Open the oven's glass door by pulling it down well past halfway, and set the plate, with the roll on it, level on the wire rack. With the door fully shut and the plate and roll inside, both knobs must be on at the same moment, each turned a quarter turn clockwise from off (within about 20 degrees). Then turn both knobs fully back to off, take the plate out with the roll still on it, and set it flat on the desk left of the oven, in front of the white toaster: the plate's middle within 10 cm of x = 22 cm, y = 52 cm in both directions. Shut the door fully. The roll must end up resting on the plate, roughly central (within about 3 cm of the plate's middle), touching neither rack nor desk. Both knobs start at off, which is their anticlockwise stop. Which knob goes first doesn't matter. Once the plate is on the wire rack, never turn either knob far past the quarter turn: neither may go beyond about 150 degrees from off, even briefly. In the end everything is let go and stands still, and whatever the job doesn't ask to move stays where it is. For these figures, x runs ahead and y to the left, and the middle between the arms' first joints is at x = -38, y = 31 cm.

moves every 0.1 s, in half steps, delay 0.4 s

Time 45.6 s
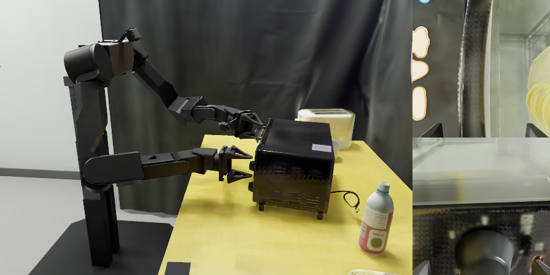C520 R535609496596499471498400497063e420603474 L550595542563508423489599502050e478597644

R492492505 L498508500502500502492
R494494503 L498508500502500502492
R494492503 L498508500502500502492
R494492503 L498508500
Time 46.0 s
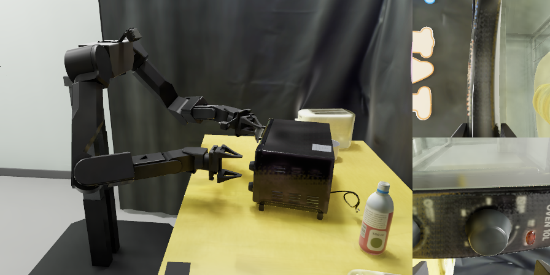C520 R528609499596500472499400496065e414603473 L550594542563506423491600501020e478597644

R494492503 L498508498
R496496502 L498508498
L498508500
L498508500
L498508500
